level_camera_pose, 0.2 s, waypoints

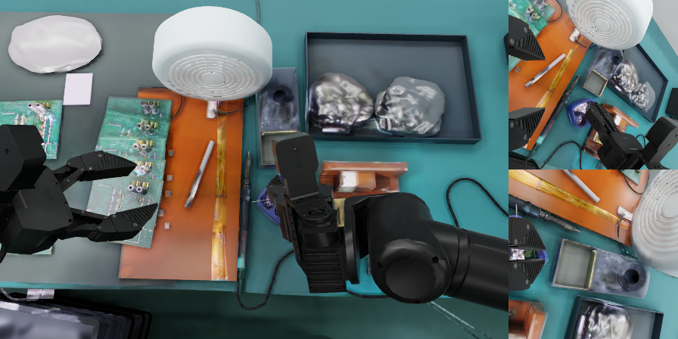R 57 697 183, -14 85 51, 97 0 25, 12. L -154 551 135, 58 75 33, 51 0 -86, 60. Camera 753, 1 96 28, 100 -1 0
R514674296486585551597500525012 L461638284558575533551500414060

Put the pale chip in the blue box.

R514676295486585551597500525000 L461638284558575533550500414060
